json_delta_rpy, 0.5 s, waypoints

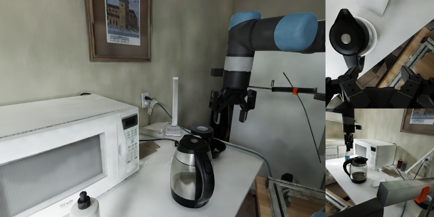R 341 2 322, 2 -3 -100, -67 -74 1, 78. Camera 191 550 503, 59 -76 -27, -79 -61 2

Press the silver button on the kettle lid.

{"arm": {"position": {"x": 66.6, "y": 57.0, "z": -43.7}, "rotation": {"roll": -16.6, "pitch": -17.9, "yaw": 4.3}, "grip": 0.06}}
